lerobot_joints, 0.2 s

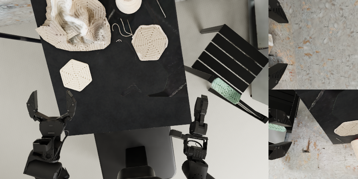R joints 58 -41 11 -155 75 62 22, 309 -373 141, 82 -34 -45, 43 -15 89, 47. L joints -3 28 17 -152 50 56 19, 507 229 399, 99 -16 -1, -16 -99 -3, 108. Camera 610 -58 1194, -20 0 -98, -15 -99 3
{"right_j1.pos": 57.6, "right_j2.pos": -40.5, "right_j3.pos": 10.6, "right_j4.pos": -155.1, "right_j5.pos": 75.3, "right_j6.pos": 62.4, "right_j7.pos": 22.0, "right_grip.pos": 43, "left_j1.pos": -3.4, "left_j2.pos": 28.1, "left_j3.pos": 16.7, "left_j4.pos": -151.6, "left_j5.pos": 50.3, "left_j6.pos": 56.2, "left_j7.pos": 18.6, "left_grip.pos": 100}

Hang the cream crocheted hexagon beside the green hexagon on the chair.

{"right_j1.pos": 55.0, "right_j2.pos": -41.5, "right_j3.pos": 11.4, "right_j4.pos": -155.0, "right_j5.pos": 77.2, "right_j6.pos": 60.3, "right_j7.pos": 26.3, "right_grip.pos": 44, "left_j1.pos": -3.4, "left_j2.pos": 28.1, "left_j3.pos": 16.7, "left_j4.pos": -151.6, "left_j5.pos": 50.3, "left_j6.pos": 56.2, "left_j7.pos": 18.6, "left_grip.pos": 100}
